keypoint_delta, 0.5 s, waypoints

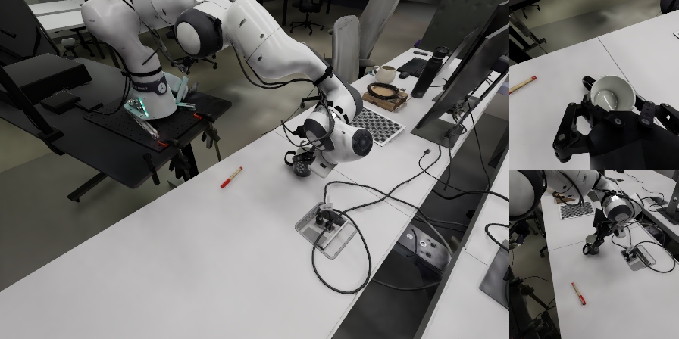R 201 612 637, -20 75 63, 96 1 30, 87. Camera 681, 0 73 68, 100 0 0

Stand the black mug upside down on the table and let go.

R496495504502504496501502498
